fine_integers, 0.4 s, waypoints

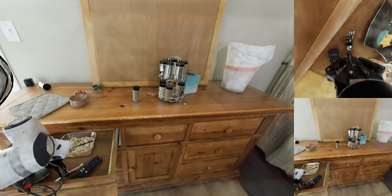R 391 54 -231, 11 -8 -99, 57 82 0, 8. Camera 98 -328 369, 88 5 -48, 8 -100 5
39057,5394,-23099,8960,28715,-660,817

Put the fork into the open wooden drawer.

38963,5426,-22787,8955,28717,-666,2472
